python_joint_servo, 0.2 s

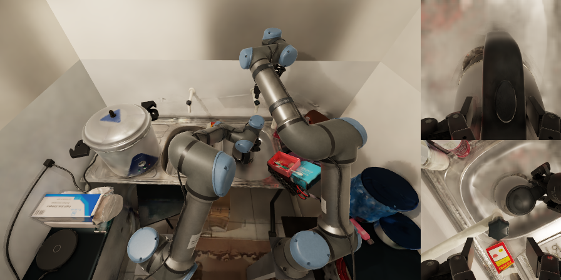R joints -71 -125 -37 -108 90 137, 720 -197 363, 0 -1 -100, -87 49 0, 58. L joints -121 -128 -85 -47 96 -211, 582 -161 46, 21 0 -98, 0 100 0, 60. Camera -129 42 951, 65 3 -76, 3 -100 -1
right.servo_j([-1.236, -2.179, -0.651, -1.889, 1.566, 2.399])
right.gripper.move(0.058)
left.servo_j([-2.108, -2.226, -1.480, -0.825, 1.678, -3.683])
left.gripper.move(0.060)

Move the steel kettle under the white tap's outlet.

left.servo_j([-2.107, -2.228, -1.479, -0.824, 1.678, -3.682])
left.gripper.move(0.020)
